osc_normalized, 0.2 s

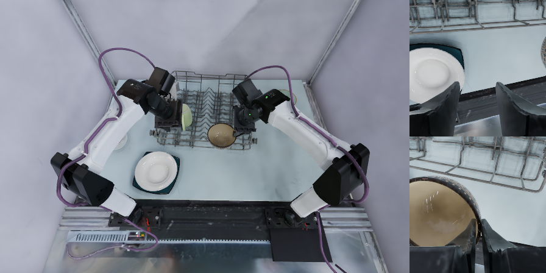R 283 -90 199, 35 23 -91, 5 -97 -22, 5. L 282 139 241, 33 -22 -92, -11 -98 19, 42. Camera -119 12 855, 51 2 -86, 1 -100 -2

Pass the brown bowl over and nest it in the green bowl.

[0.088, -0.122, -0.005, 0.004, 0.012, -0.060, 1.00, 0.115, 0.081, -0.039, 0.014, -0.037, 0.000, -0.01]
